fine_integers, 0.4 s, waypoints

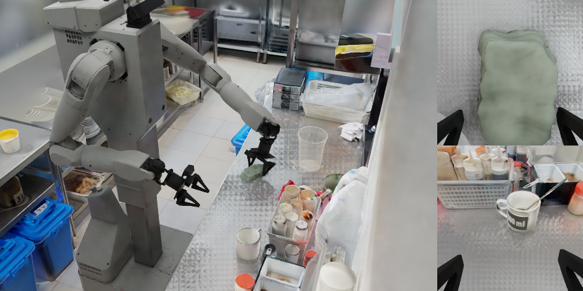R 447 -247 181, 93 0 -36, 0 -100 0, 89. L 539 198 25, -17 -30 -94, -87 49 0, 90. Camera 978 -1419 1302, -30 77 -56, 93 37 0
44710,-24650,18080,25919,-66,17707,8939,53918,19809,2465,14292,-24435,2524,8968

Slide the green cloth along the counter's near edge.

44617,-24646,17876,25922,-64,17705,8925,53961,19821,1755,14292,-24435,2524,8376
